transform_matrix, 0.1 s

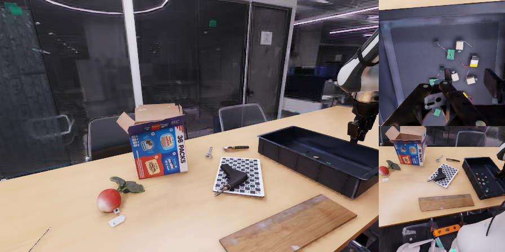R 368 -428 199, 0 -11 -99, 8 99 -11, 48. Camera 106 480 506, 83 -46 -32, -49 -87 -2
matrix: -0.997 0.080 0.005 0.368 0.079 0.991 -0.108 -0.428 -0.013 -0.107 -0.994 0.199; gripper: 0.048

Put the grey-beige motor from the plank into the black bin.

matrix: -0.995 0.092 -0.027 0.368 0.095 0.988 -0.123 -0.431 0.016 -0.125 -0.992 0.198
